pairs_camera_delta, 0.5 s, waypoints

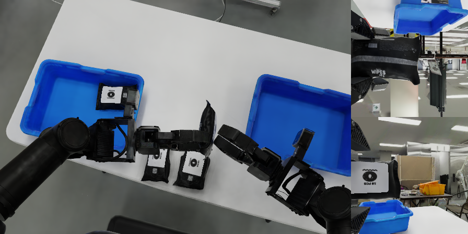R 95 36 813, -82 -55 17, 0 30 95, 90. L 72 57 807, 100 1 0, 0 -30 -95, 60. Camera 1013, 0 -30 -95

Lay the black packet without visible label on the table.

R: position x=-20 y=-15 z=+5 rotation rx=-0.1 ry=+0.2 rz=+0.1 | L: position x=+0 y=+0 z=+0 grip=-40
